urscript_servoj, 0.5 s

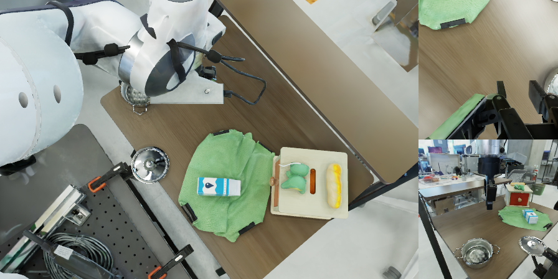R joints 7 30 11 -111 -8 138 -34, 579 191 123, -4 1 -100, -84 54 4, 34. Camera 454 -92 832, 14 21 -97, 82 -57 0
servoj([0.1203, 0.5200, 0.1977, -1.9430, -0.1350, 2.4170, -0.5953])
rq_move(156)

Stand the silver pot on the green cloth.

servoj([0.2968, 0.6001, 0.1885, -1.9819, -0.2152, 2.5649, -0.3787])
